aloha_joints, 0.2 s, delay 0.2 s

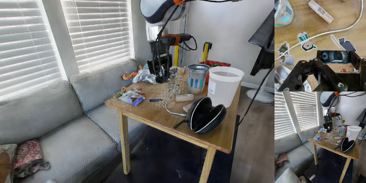R joints -115 -21 122 -99 19 99 -3, 552 155 86, -19 1 -98, -11 99 3, 63. Camera 149 598 345, 71 -52 -47, -62 -79 -6
[-2.007, -0.369, 2.124, -1.722, 0.338, 1.722, -0.060, 0.72]

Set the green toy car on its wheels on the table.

[-2.383, -0.938, 2.359, -0.968, 0.241, 1.091, -0.569, 0.26]
